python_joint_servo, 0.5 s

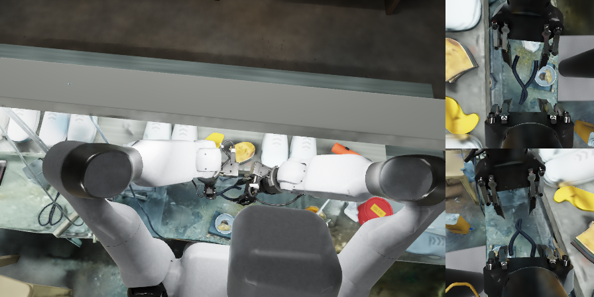R joints -100 -71 56 128 106 -3 -13, 306 29 232, 2 52 -85, 99 -13 -6, 56. L joints 88 72 -57 -128 -94 26 26, 306 99 244, 1 -9 -100, -100 0 -1, 50. Camera -17 56 1360, 39 2 -92, 10 -99 2
right.servo_j([-1.742, -1.243, 0.980, 2.233, 1.855, -0.053, -0.226])
right.gripper.move(0.056)
left.servo_j([1.539, 1.259, -0.987, -2.230, -1.644, 0.456, 0.451])
left.gripper.move(0.050)

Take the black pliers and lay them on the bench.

right.gripper.move(0.040)
left.servo_j([1.418, 1.214, -0.876, -2.221, -1.551, 0.412, 0.582])
left.gripper.move(0.088)
